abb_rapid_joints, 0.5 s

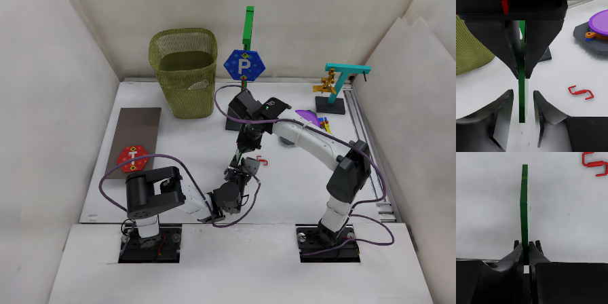R joints 46 103 98 -65 7 59, 266 -11 175, 31 17 -94, -20 -95 -24, 6. L joints -77 100 32 75 -65 20, 238 0 153, 98 -20 3, -19 -95 -24, 23. Camera -190 44 943, 50 -1 -87, -1 -100 0
T_ROB_R: MoveAbsJ [46.0,102.6,97.8,-64.7,6.5,58.9], vmax, fine, tool0;
T_ROB_R: g_MoveTo 5.7;
T_ROB_L: MoveAbsJ [-76.8,100.2,31.9,74.9,-64.9,19.9], vmax, fine, tool0;
T_ROB_L: g_MoveTo 22.6;

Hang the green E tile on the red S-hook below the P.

T_ROB_R: MoveAbsJ [46.0,102.6,98.0,-64.7,6.7,58.5], vmax, fine, tool0;
T_ROB_R: g_MoveTo 0.0;
T_ROB_L: MoveAbsJ [-82.7,97.1,27.8,77.6,-70.8,21.9], vmax, fine, tool0;
T_ROB_L: g_MoveTo 22.9;
